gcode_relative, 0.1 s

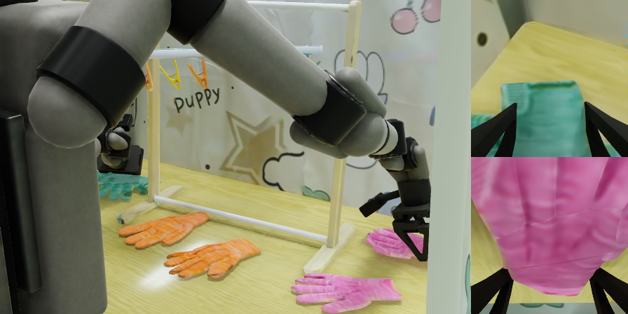R 550 -364 23, 0 -31 -95, 100 -2 0, 68. L 556 391 29, 74 37 -56, 44 -90 -2, 57. Camera -452 -602 532, 79 52 -33, 55 -83 0

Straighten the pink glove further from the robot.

T1 G91 G1 X-0.4 Y-0.3 Z0.5 A0.2 B0.1 C0.0 S90.0
T2 G91 G1 X-0.3 Y0.6 Z0.2 A0.1 B0.2 C0.1 S80.7
